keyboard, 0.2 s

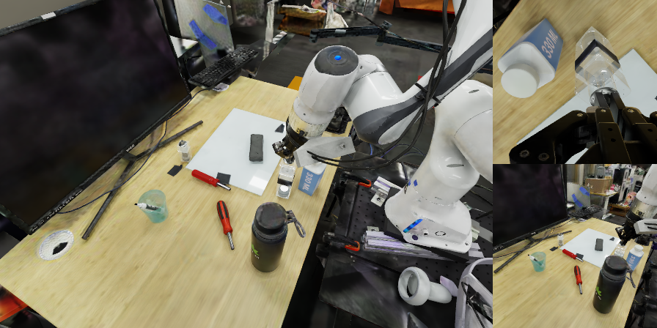R 125 540 509, -8 97 24, -95 0 -31, 9. Camera 717, 0 74 67, 100 0 0

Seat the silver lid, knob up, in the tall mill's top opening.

> f5 x9
